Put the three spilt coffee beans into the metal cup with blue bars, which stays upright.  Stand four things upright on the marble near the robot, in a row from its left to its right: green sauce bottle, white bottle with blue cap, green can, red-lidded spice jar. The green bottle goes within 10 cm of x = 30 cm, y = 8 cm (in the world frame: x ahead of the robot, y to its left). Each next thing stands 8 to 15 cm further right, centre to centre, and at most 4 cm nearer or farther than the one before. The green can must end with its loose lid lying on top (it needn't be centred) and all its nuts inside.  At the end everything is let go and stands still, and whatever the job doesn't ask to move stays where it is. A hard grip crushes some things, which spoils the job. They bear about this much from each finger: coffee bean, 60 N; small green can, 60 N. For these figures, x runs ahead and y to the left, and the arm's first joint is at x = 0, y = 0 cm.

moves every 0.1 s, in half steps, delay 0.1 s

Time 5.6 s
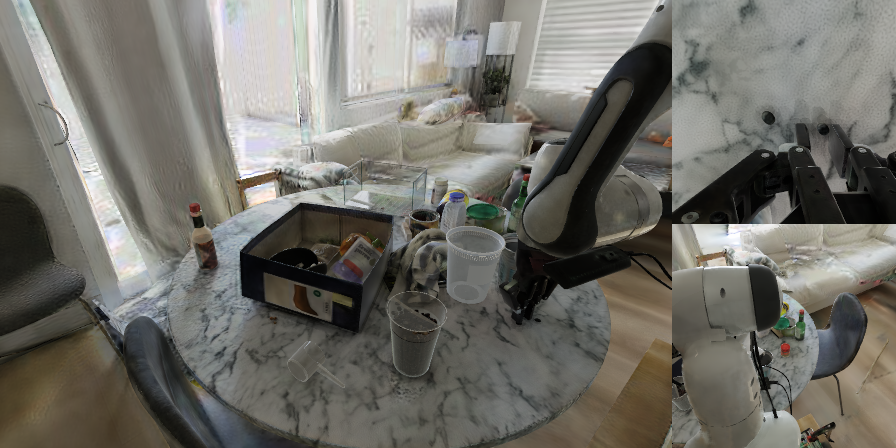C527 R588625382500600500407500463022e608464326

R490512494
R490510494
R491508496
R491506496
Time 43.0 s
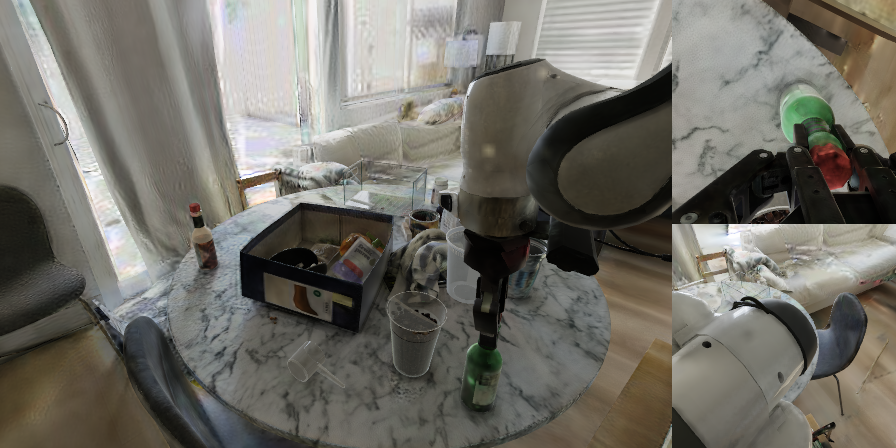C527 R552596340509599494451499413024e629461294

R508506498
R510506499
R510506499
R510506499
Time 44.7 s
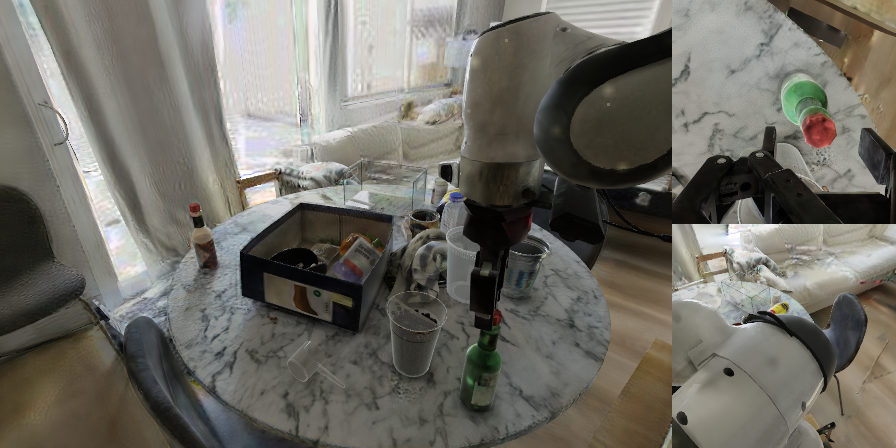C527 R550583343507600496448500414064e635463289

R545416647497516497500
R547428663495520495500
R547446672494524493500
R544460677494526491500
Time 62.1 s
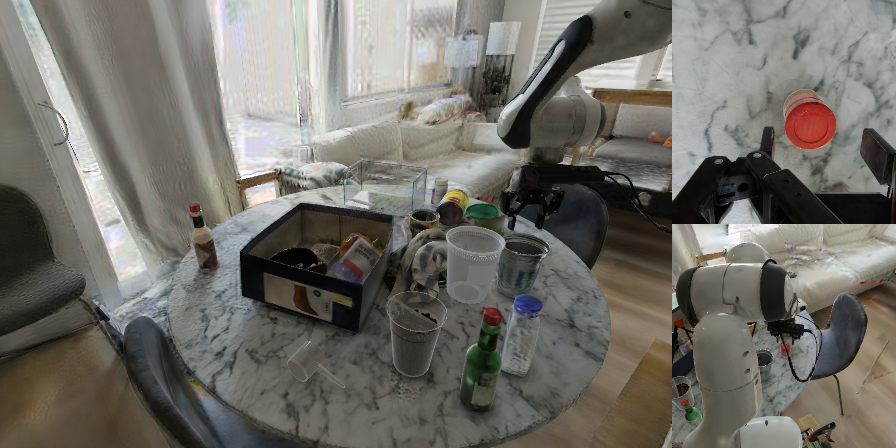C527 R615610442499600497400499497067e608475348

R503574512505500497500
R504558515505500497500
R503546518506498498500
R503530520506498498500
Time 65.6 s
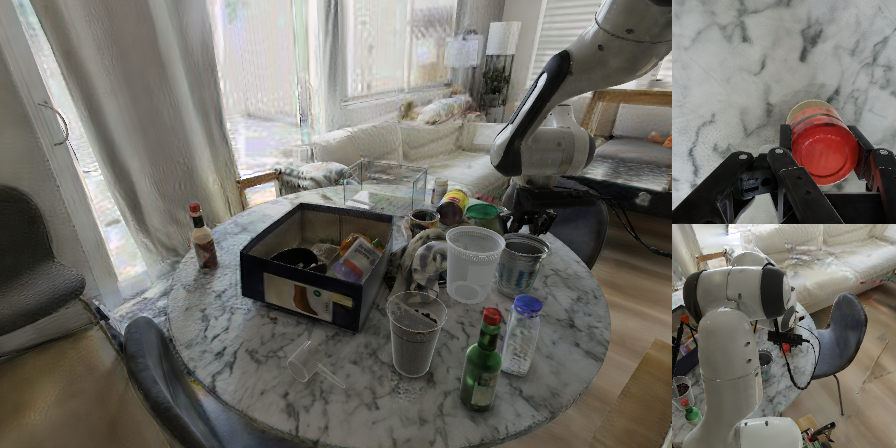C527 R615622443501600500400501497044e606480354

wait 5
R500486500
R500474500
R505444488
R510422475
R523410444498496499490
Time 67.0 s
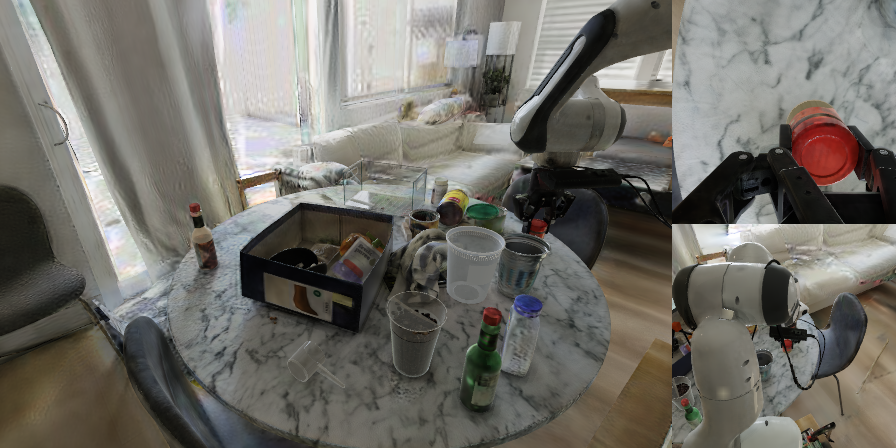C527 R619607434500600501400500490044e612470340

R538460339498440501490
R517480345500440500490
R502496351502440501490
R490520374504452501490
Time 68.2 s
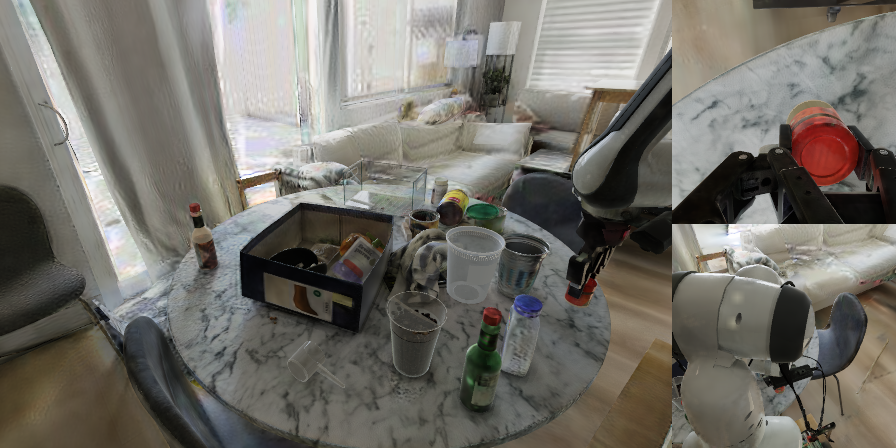C527 R619617389498600499417498444044e620462319

R513536526
R510526529
R508520531
R506514531
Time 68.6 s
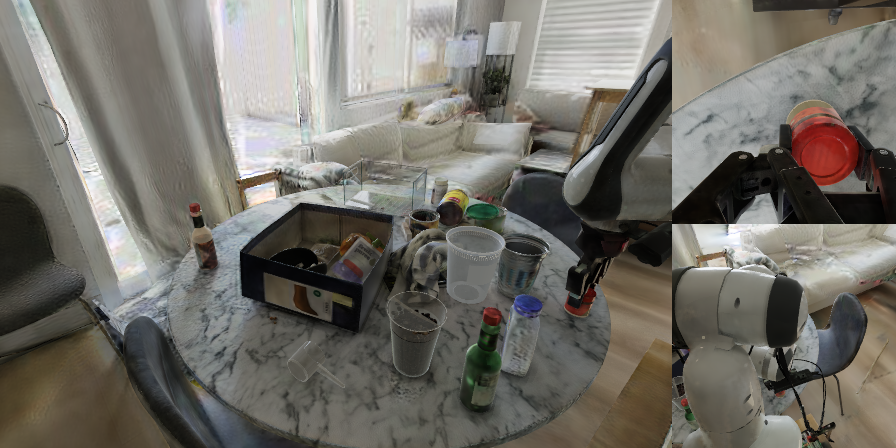C527 R620622389499600499417498444044e618463325

R506510530
R507508527
R507508527
R506508523
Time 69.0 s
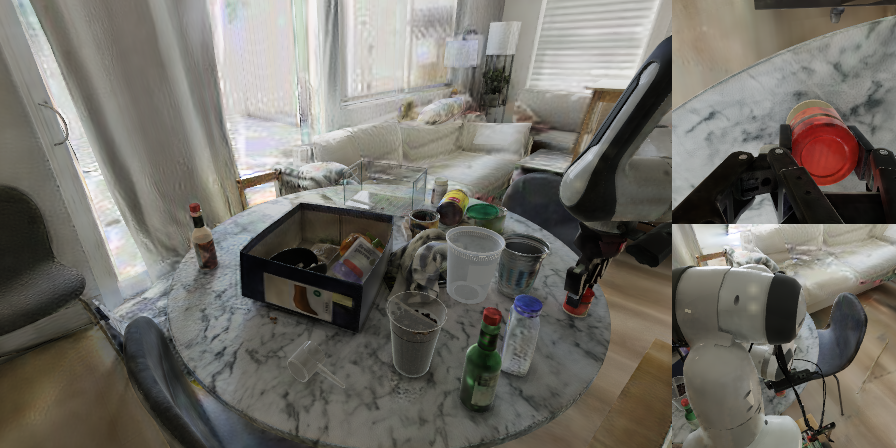C527 R620622390499600499417499444044e617464326

R504508515
R504508509
R503508503
R502508501
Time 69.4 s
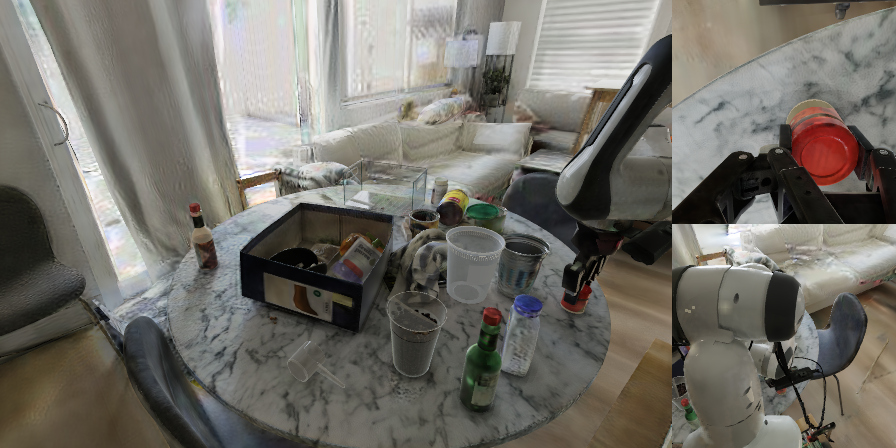C527 R620622393500600500417500444044e616464328

R502508499
R503508497
R503508497
R501504498499500498540
R501500498499500498540
R501486498498500499540
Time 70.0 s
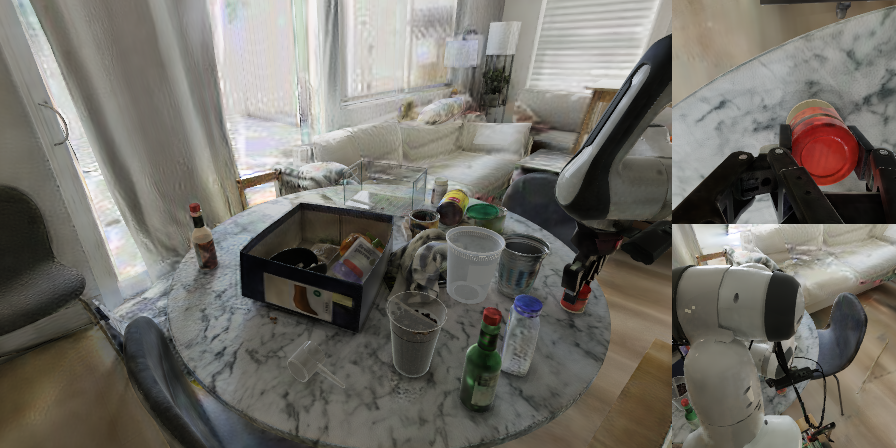C527 R620623393500600501417500444048e616464328

R502468499499500498536
R506440507500502500527
R507414511499504502518
R520392538499514502509
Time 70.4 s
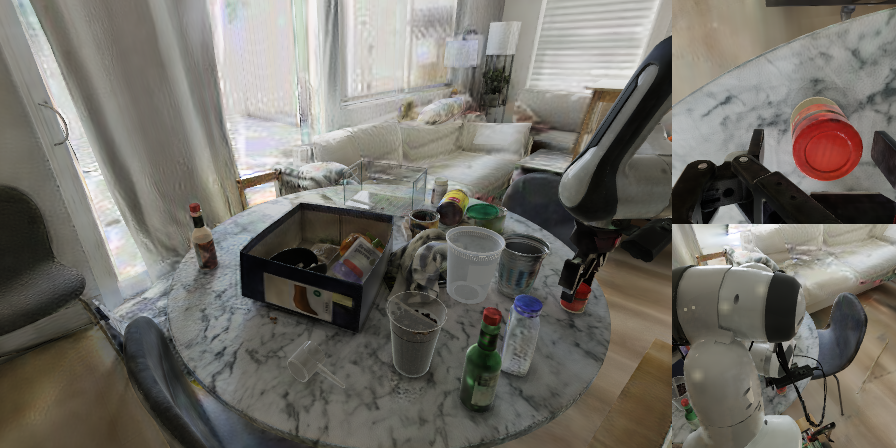C527 R621621394502600501418502442084e617464326

R536378565499522504500
R547382599499544502500
R553392623498562501500
R539418641496582499500
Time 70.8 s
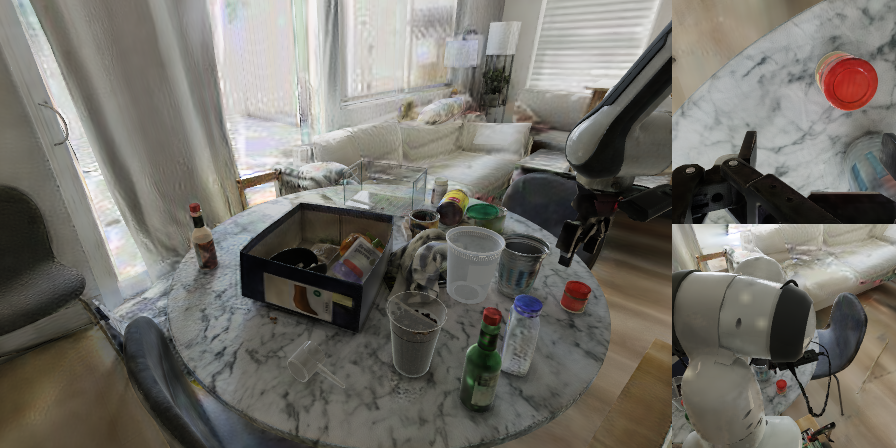C527 R624606406500600502412501453088e621462320

R523442651494592500500
R509466653491600498500
R501484653491602498500
R493490653489604499500
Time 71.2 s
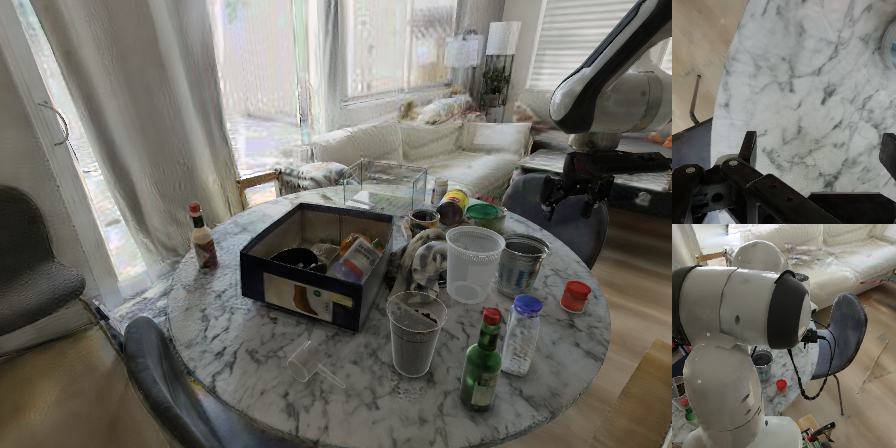C527 R626595428499600504400499496088e618464328

R488490652489604499500
R488490658491604498500
R489490662491604498500
R489504664491600498500
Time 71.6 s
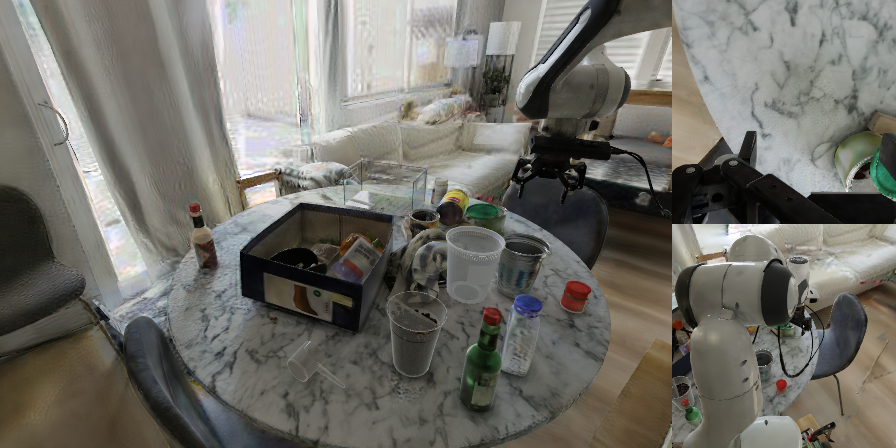C527 R623594451499600503411497546088e611472344

R492518666491594498500
R498534651491578496500
R505544635491562496500
R511548605493544496500
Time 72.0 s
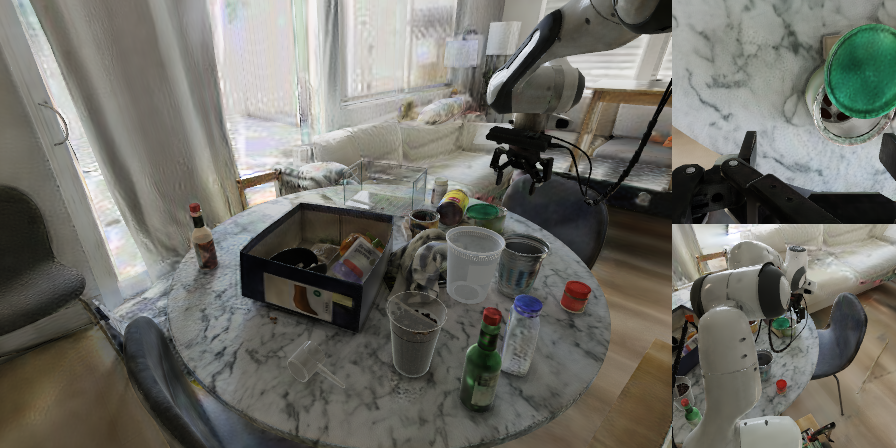C527 R618597474499600503438497579088e605486361

R515546581493530498500
R517534549493518498500
R516522529494512500500
R514502513494510500500
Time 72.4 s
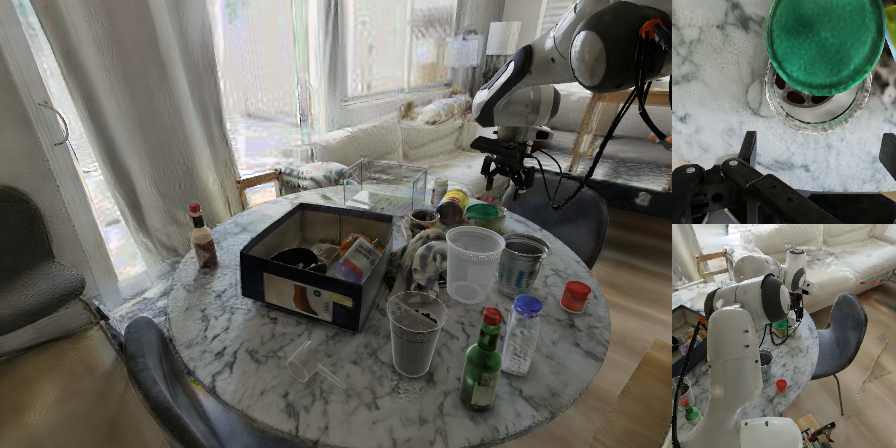C527 R618607485500600502449499586088e604500371

R513488503494508502500
R512480497494508502500
R513478493494508502500
R512480491494508502500
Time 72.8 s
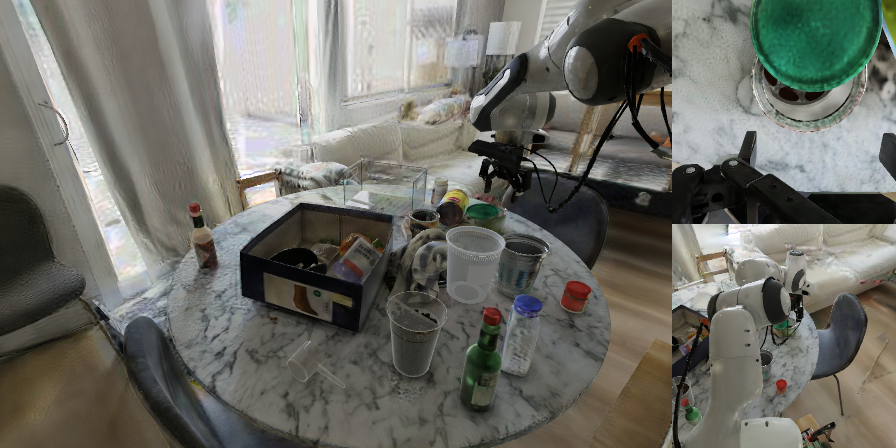C527 R618608488501600502449499586088e604504373

R514482490494506502500
R512484491494506502500
R509488494
R503492495
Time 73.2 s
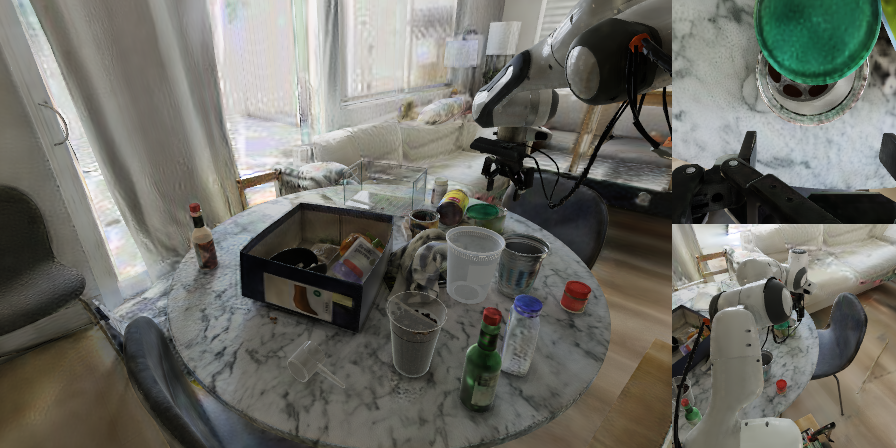C527 R620607487500600500452500588088e605504373

R499496496
R498498494
R499498496
R501498496
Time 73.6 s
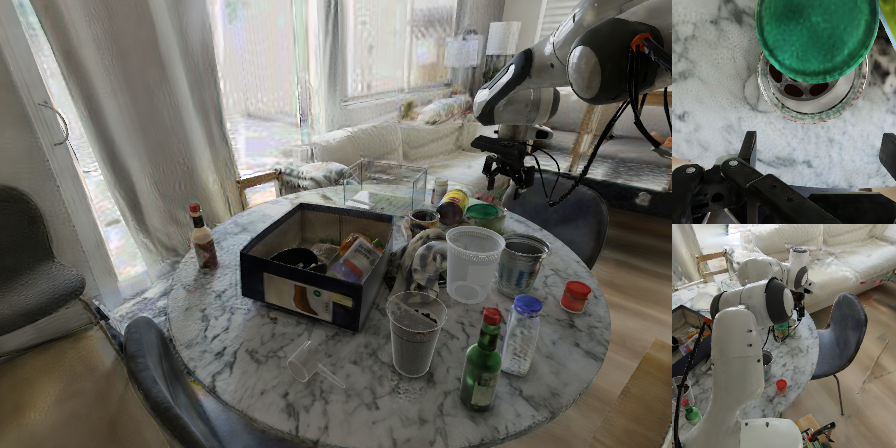C527 R619606487500600499453501588088e606504374

R501498496
R501498496
R501498496
R501498496
R501500496
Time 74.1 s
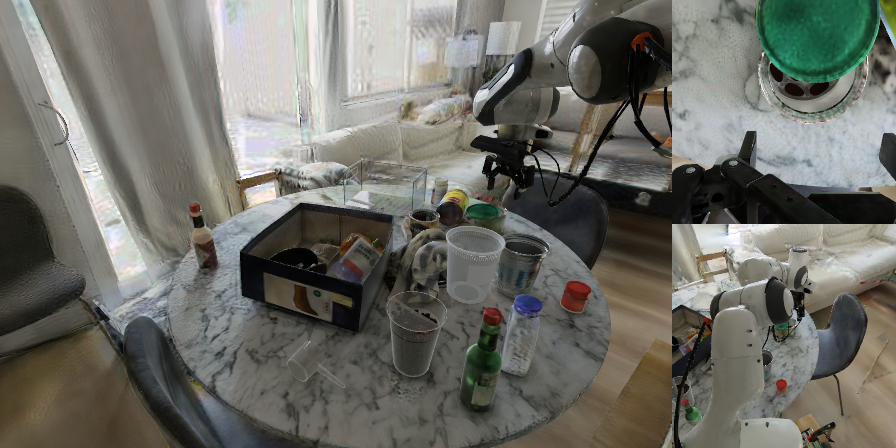C527 R620606487500600499452501588088e606503373

R501500496
R501502496
hold
hold
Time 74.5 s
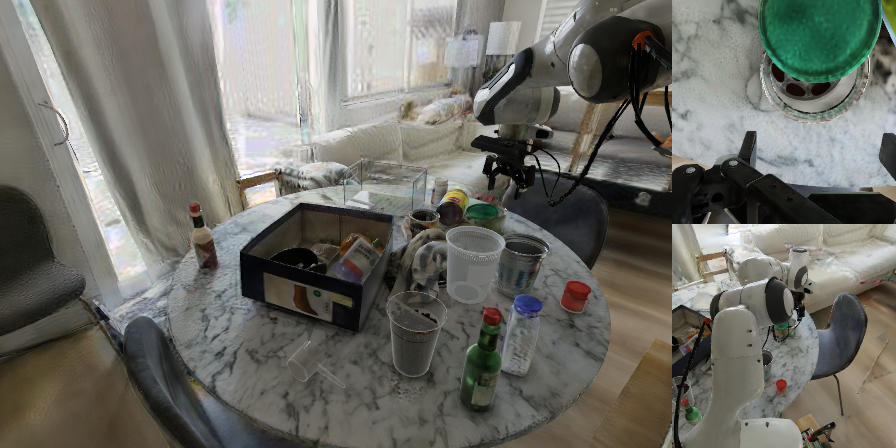C527 R620606487500600499453501588088e606503373

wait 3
R497514503
R496528501
R497548503
R498564507
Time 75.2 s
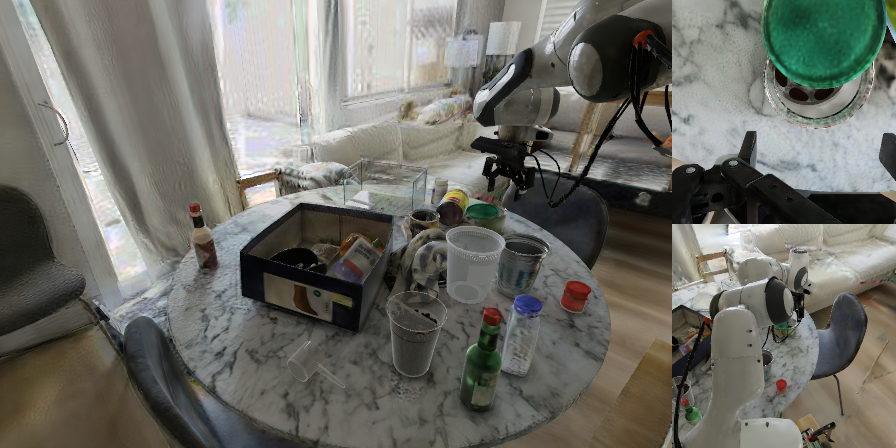C527 R619607485500600498452502588088e606503373

R502572514
R503576518506498498500
R496564516506500498500
R488548511506500500500
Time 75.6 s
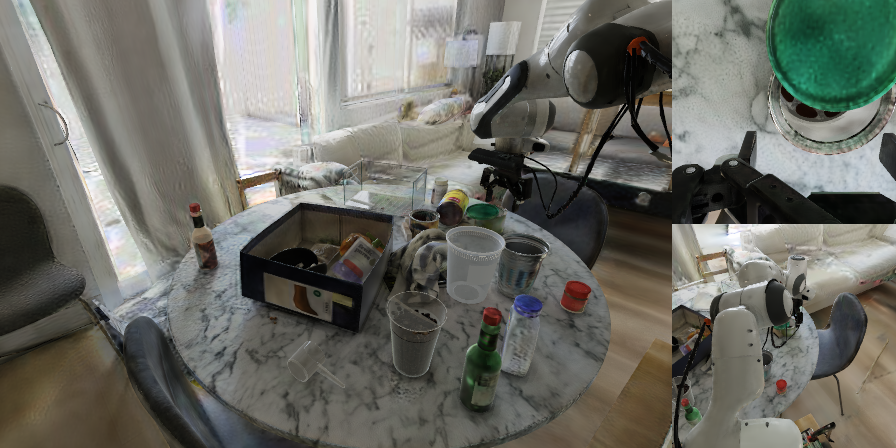C527 R618615484500600497452503588088e605505374

R482532509506500500500
R477518506506500500500
R472512503506502500500
R471510499506502500500
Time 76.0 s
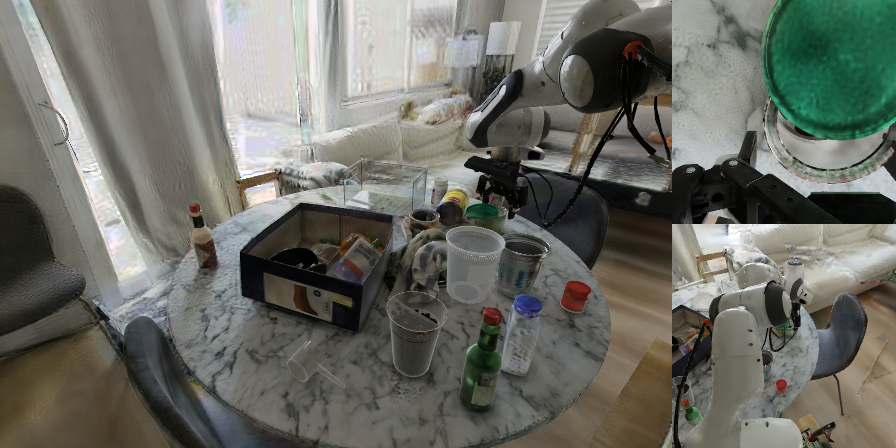C527 R615620483500600497451503587088e604507375

R475508498506502500500
R481504499506502500500
R490502501506504500500
R497500505506504500500
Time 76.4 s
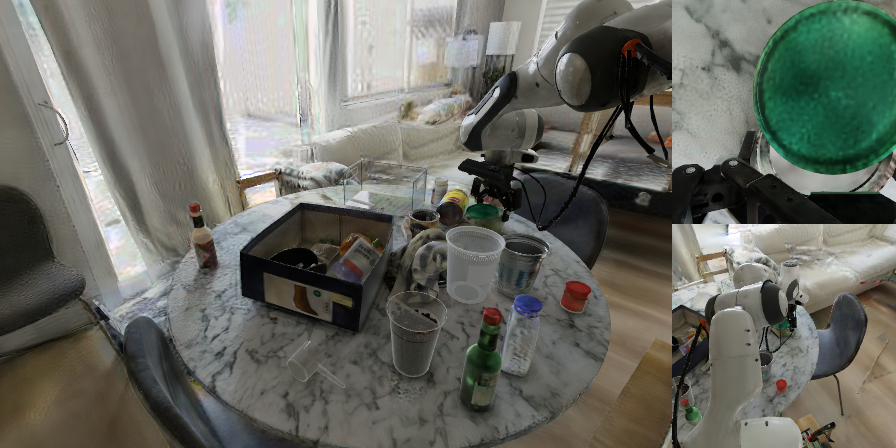C527 R611621481501600497451503587088e602506374

R502500508506504500500
R504500509506504500500
R503500510504504501500
R503502510504502501500
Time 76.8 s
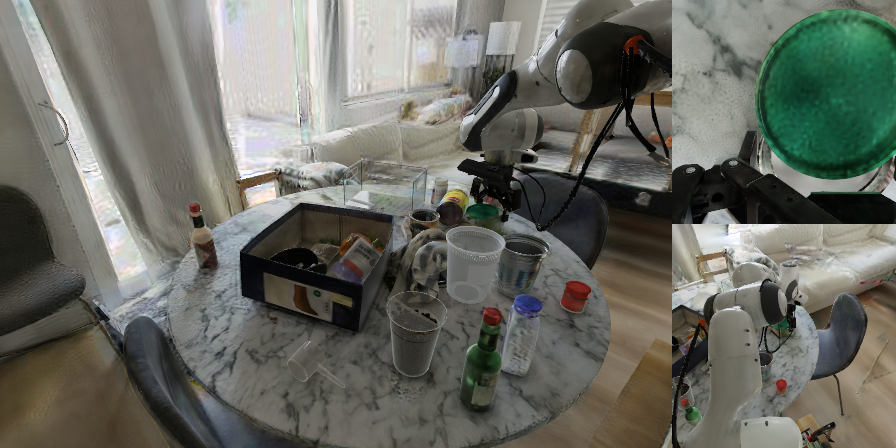C527 R611621481501600498451502587088e601505373

R502502508
R502502508
R501502504
hold
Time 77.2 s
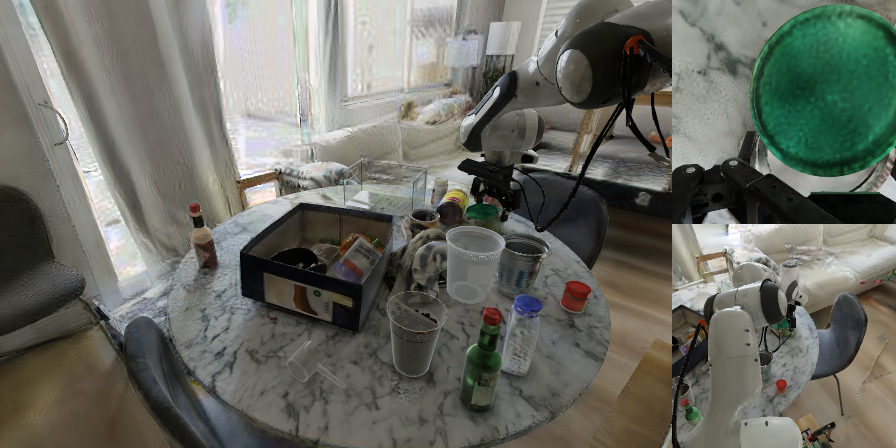C527 R611621482500600499452501588088e601505373

hold
hold
hold
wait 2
R500502500500500500460
